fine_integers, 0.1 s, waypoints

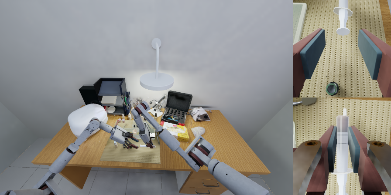R 488 -29 68, -1 -29 -96, -100 5 -1, 13. L 495 73 77, -3 -72 -70, -100 4 0, 39. Base. Camera 110 0 734, 82 0 -57, -1 -100 -1
48818,-2886,6820,20151,-21121,3048,1348,49465,7258,7742,17080,-17844,7267,3897,0,0,0

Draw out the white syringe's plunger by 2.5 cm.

48898,-2918,6855,20123,-21091,3141,716,49375,6645,7163,17073,-17875,7237,3821,-6,5,-5
